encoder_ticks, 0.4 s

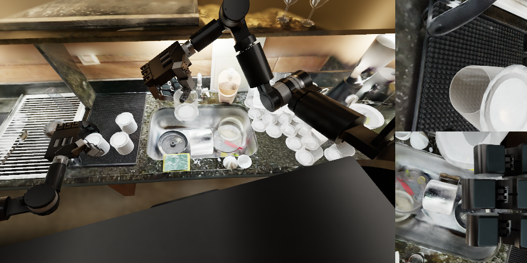R joints 164 -78 -111 -59 -101 -94 139, 473 -58 308, -12 -42 -90, -52 -74 42, 0, tips -114 -76 121, -84 -79 106, -55 -88 105, -34 -107 99. L joints -113 -29 -7 109 58 -78 63, 511 345 72, -2 -14 -99, 83 55 -9, 101, tips -110 48 141, -150 163 136, -124 183 134, -97 199 126. Torso joints 120. Base. Head -14 57. Camera 40 -17 767, 53 -13 -84, -24 -97 0
3912,1164,788,1378,897,977,3625,0,-114,-76,121,-84,-79,106,-55,-88,105,-34,-107,99,758,1713,1963,3284,2705,1158,2760,101,-110,48,141,-150,163,136,-124,183,134,-97,199,126,120,0,0,2048,1886,2700

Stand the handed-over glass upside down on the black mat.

3912,1164,788,1378,897,977,3625,0,-115,-75,122,-85,-79,106,-55,-88,105,-34,-107,98,683,1794,1949,3447,2623,1172,2762,101,-110,49,141,-150,163,136,-124,183,134,-97,199,126,120,0,0,2048,1887,2699
